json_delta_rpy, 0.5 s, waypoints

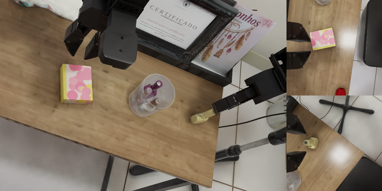R 422 -203 121, 0 0 -100, -57 82 0, 39. L 409 158 152, 1 0 -100, -9 100 0, 20. Camera 79 241 715, 42 -34 -84, 16 -89 43

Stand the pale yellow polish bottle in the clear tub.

{"right": {"position": {"x": -2.9, "y": -1.3, "z": -32.3}, "rotation": {"roll": 0.0, "pitch": 0.0, "yaw": -3.3}, "grip": 0.00}, "left": {"position": {"x": 0.0, "y": 0.1, "z": -0.1}, "grip": 0.18}}
